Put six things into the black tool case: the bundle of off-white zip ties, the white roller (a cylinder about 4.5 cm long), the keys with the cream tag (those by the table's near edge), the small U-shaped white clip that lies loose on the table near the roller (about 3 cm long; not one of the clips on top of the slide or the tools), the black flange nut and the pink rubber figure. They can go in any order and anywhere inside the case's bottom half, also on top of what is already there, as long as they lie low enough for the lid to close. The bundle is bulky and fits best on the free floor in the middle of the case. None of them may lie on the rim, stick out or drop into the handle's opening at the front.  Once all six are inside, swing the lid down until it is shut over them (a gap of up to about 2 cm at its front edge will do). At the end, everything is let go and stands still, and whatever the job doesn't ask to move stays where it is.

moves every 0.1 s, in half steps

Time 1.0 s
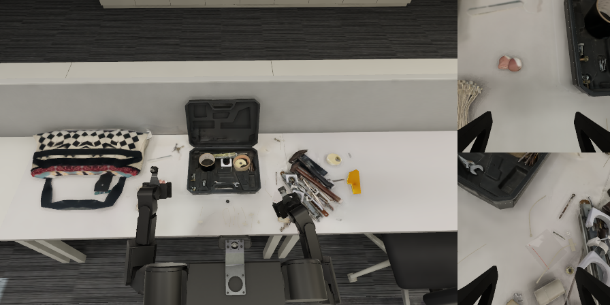C557 R565806384476571567587485547074e607804286 L429796393509581558600491497078e409800300

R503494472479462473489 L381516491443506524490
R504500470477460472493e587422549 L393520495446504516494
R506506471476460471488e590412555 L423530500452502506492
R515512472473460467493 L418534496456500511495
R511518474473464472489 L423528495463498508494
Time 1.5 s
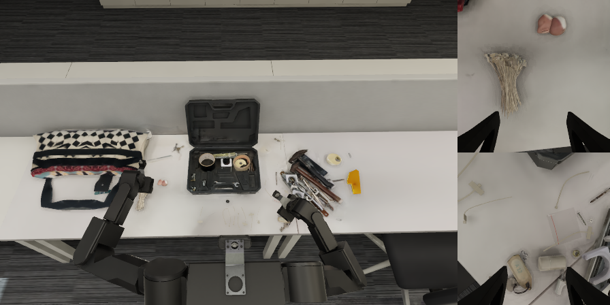C557 R566807374477590537557482580054e626786299 L407800392503599515600498491063e379758310

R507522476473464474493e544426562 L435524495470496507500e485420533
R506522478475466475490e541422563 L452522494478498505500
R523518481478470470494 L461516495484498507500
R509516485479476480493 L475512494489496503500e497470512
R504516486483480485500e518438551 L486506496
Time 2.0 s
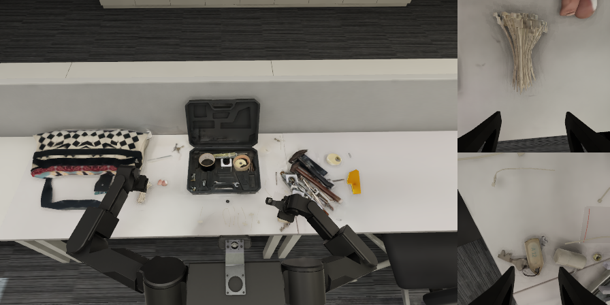C557 R566812368486598514532491594042e632773311 L400803392502600501600498492061e378747315

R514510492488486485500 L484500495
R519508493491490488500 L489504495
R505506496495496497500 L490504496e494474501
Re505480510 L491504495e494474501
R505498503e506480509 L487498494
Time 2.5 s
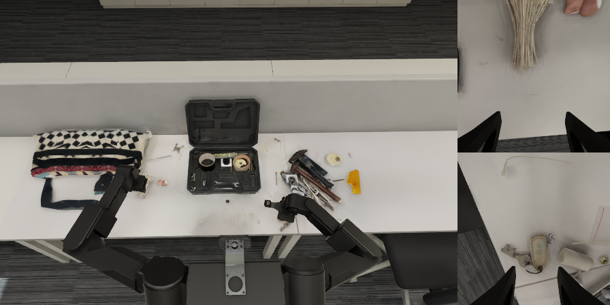C557 R567813367491599508524494597040e634767317 L399803391501600500600499492061e377743316

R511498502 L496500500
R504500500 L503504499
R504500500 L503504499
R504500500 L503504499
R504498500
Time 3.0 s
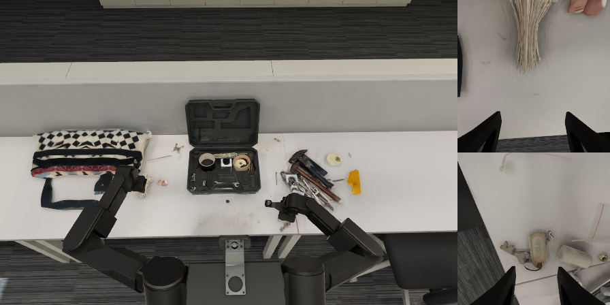C557 R567813367492599507524495597040e635765317 L398803391500600500600500492061e377743316

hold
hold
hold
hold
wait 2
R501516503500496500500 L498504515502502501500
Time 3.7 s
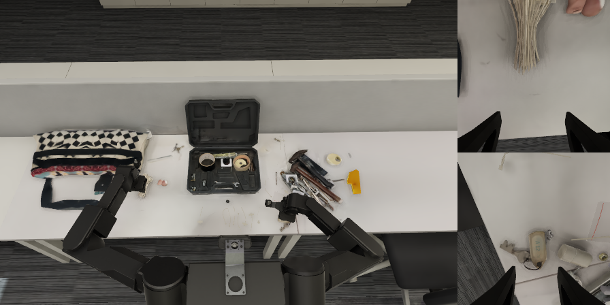C557 R567813367491599507523495597040e635765317 L398803391500600500600500492061e378743317

R500532504500494500500 L497510528502504501500
R504552505499494497500e498492515 L496520556500506500500
R499562502497494498500e496490518 L503532579500508500500e541500579
R504552500496496495500 L504542578500506500500e545496579
R506538506 L494546555496504502500
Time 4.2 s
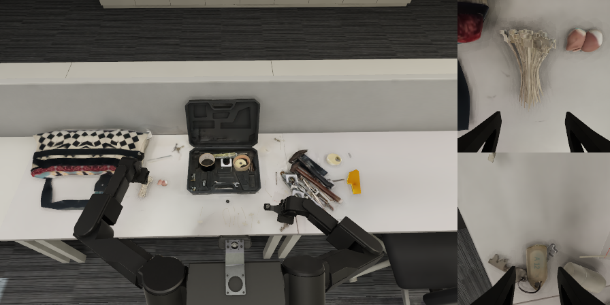C557 R568823368492599507519495598040e634764320 L398808406501600502599499485061e384743328

R499530502 L490560527496502502500
R495528497e495496511 L496570510
R490528494e496494514 L500568496
R498520499 L502566492
R499512506 L505552496e516510517
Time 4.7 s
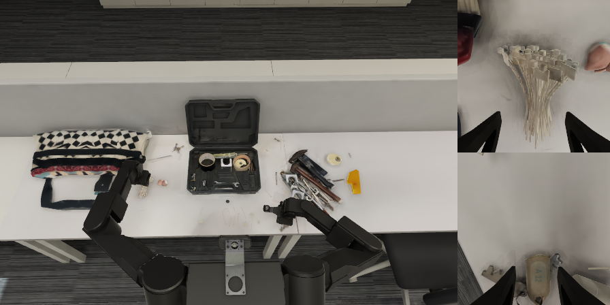C557 R568828368492599506519496598040e633763321 L396821408501600502599500486061e388747333

R496514502 L508544498e515506518
R496516500 L507532497
R496518500e496496510 L509520505
R492514498e496496510 L512516503
R497506501 L512512500
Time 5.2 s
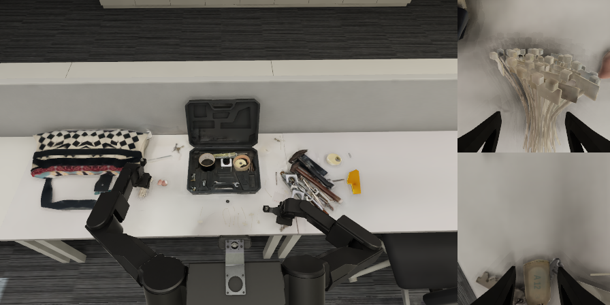C557 R568830368492599506519495598040e633762323 L396826408500600501599500486061e390747335

R498506499501498498460 L512508500
R497506501501498498460 L512508500
R497504498500498500474 L512508500498504499460
R495504497500500500477 L512508500498504499460
R498504496500500500477 L507508500500502500460
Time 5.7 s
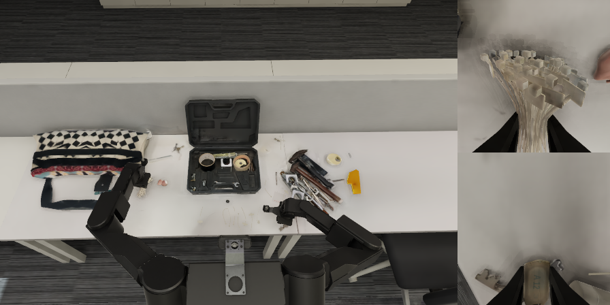C557 R568830368492599507519495598024e633762323 L397826408501600501599500485024e390748335

R495504497500498500477 L504506498500502500474
R495502497 L502506497499502502479
R493504496 L502506497499502502479
R493504496 L502506497499502502479
R497502498 L502506497
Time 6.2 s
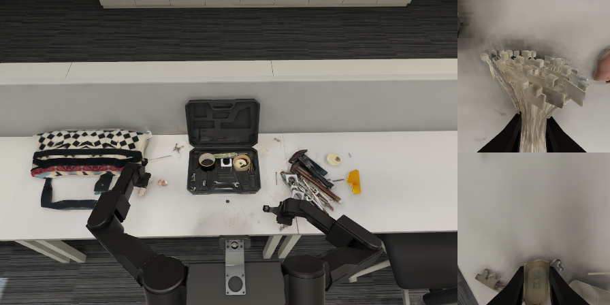C557 R568830369492599507519494598024e633762323 L397826408500600501599500484022e390748335

L502506497
L502506497
L502506497
L502506497
L502506497
L502506497
L502506497
R499502497 L504506498
R499502497 L504506498
R499502497 L502506497
L504506498
L502506497
L504490498
L502474497
L499442497500510500490
L498414503504518500490
L500382512509524501490
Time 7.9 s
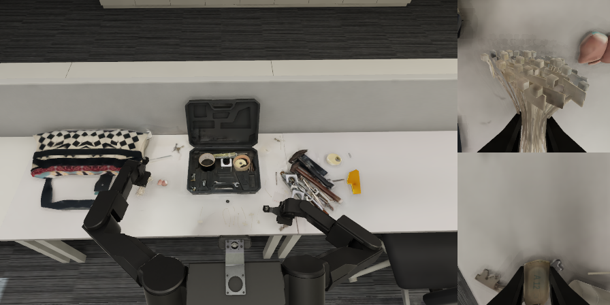C557 R568830369493599507519494598024e633762323 L398821407500600498598500478022e388745334

L516372512511532502490
L554390519511534502490
L582410522511534502490e503450514
L607446524509538501490e519462530
L628468525507542500490
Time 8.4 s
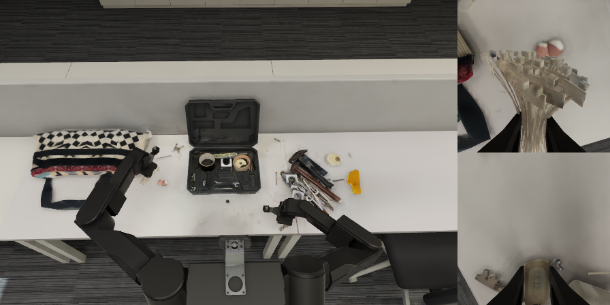C557 R568830369493599507519494598024e633762323 L413799411498600505587504451022e388734336

L640486525507542500490
L634490523506540501490
L628486525506540501490
L624484527508538502490e558476559
L627484526509538501490e565472559
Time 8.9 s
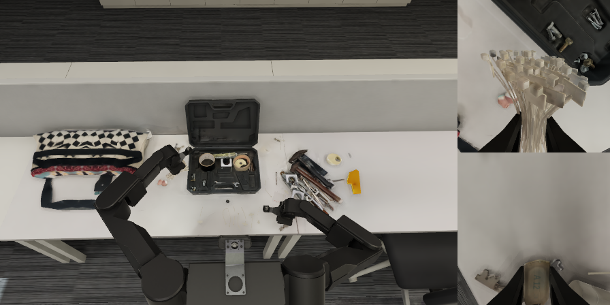C557 R568830369493599507519494598024e633762323 L445800416499600509566507425022e401734349

L625482522508540502490
L626486524506538501490
L623490526505536503490
L617488532508534502490
L613488534508532502490e593474548
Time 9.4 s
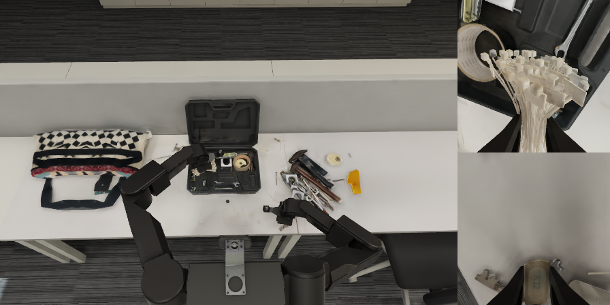C557 R568830369493599507519494598024e633762323 L478799420503599512535511407022e421733362

L602508532508532502490e599482542
L595524532507532504490
L562554529507526504490
L537572527505522503490
L508576514500516504490
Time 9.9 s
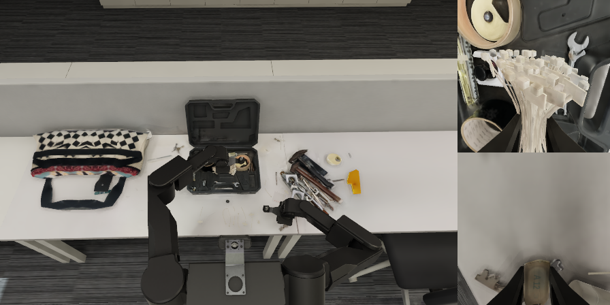C557 R568830369493599507519494598024e633762323 L499808424507598517508516402022e441734369

L490566517501510506490
L493546515
L495540511
L495534509
L493530507
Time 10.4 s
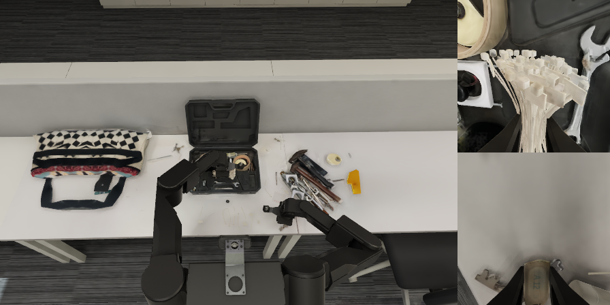C557 R568830369493599507519494598024e633762323 L498822426506598517502517401022e449740369

L493514507
L494502506
L493500503502498501514
L493500503502498501514
L494502501500500500513
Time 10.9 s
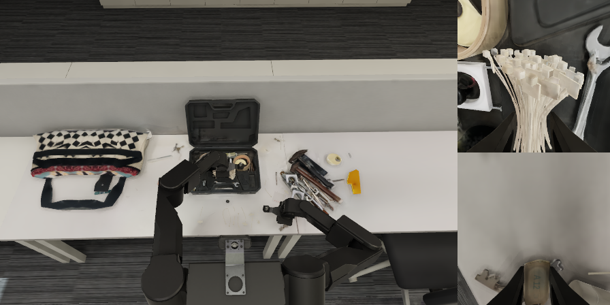C557 R568830369493599507519494598024e633762323 L498824427506598517503517402033e450741369

L493498503
L495498504
L495496504
L498496503
L498496503
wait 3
R500484500 L497484501
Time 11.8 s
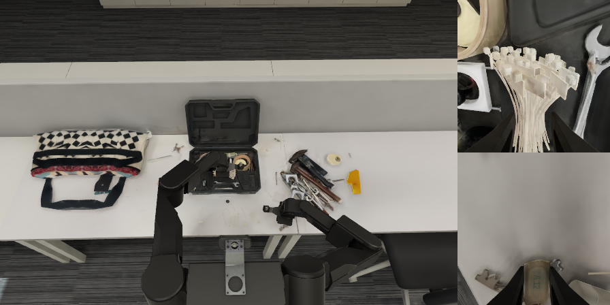C557 R568830368493600507519495598024e633762323 L498824427505598517503517402034e449740369

R501466498 L498468499
R502430501 L499442497
R502398508 L509424494499504497500
R499372539512504500490e517428522 L504408490499508497500
R485364554512504500490e505426541 L492400486498510499500
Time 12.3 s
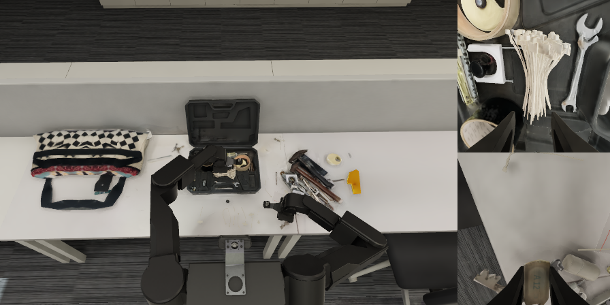C557 R566817366492600503520499598024e635757324 L495812426503599516503516401034e444734369

R459394574510500499490 L458414484498508499505
R438430589507500500490 L435434484500508500505e420472481
R410466604 L403468478497508501506e409490472
R410480621503504502490e413476611 L390486477497510501500
R421488625503508499490e409458606 L380496478498510503505
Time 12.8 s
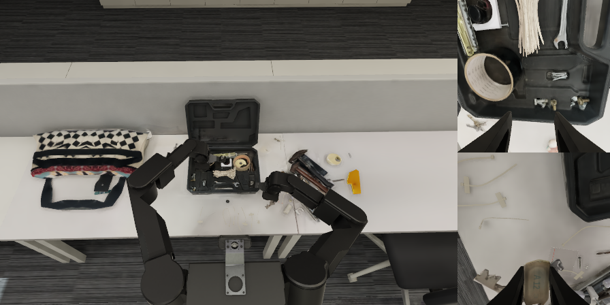C557 R547803388491599505519497598024e619753346 L472799422501599514494514401041e424727364

R430484629505508496490 L382496479497508501500
R425492626503508499490 L382494482499508502505
R423500622501508498490 L381496483498508503500
R439520611504510498490e394458566 L387508482497508501505
R454538598504510498490e402460553 L391518487499506502500e448520463
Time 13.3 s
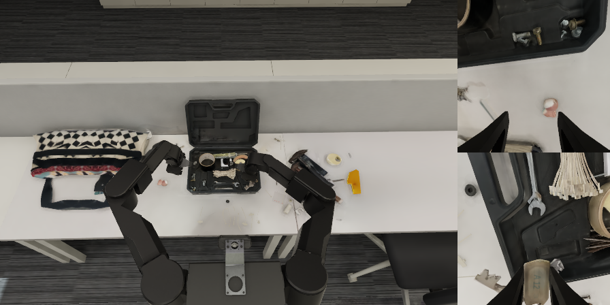C557 R526808412489599506521497598024e594749364 L441801418498599513483513402047e408726355

R490552566502508492490 L406534485497502501500e458528469
R502558546501510494490 L419554483497500498500
R509550524502506497490 L441552485496504500500
R511550513 L459546487
R508536510 L474536493498502499505
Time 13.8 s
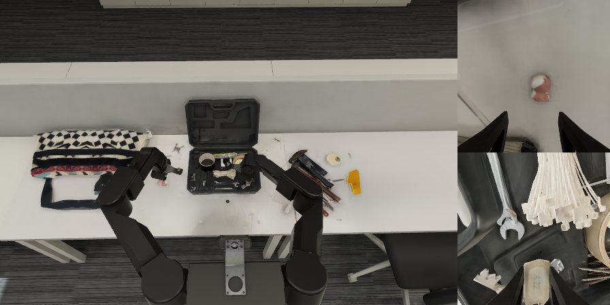C557 R524822418492599507523495597024e584750367 L425811416498599512480511403048e402731350

R506526513 L480532490497502501505
R504508512 L488520493e503496502
R505498510 L494510494e503494502
R507492511501502498514 L498502496
R505490510501502498514 L502492504
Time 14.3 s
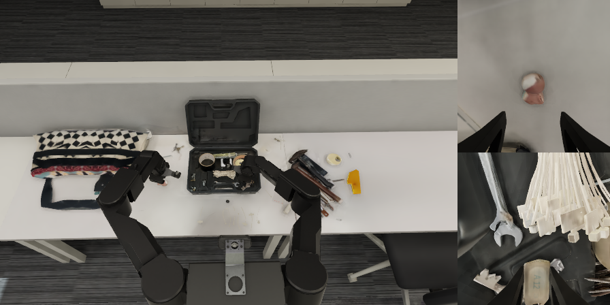C557 R524825419492600506524496597029e583752367 L422815414496599510479509403051e402732351

R503490511503502499513 L503494502
R503490511 L503496502
R502490508 L502496501
R503492507 L502496501
R503492507
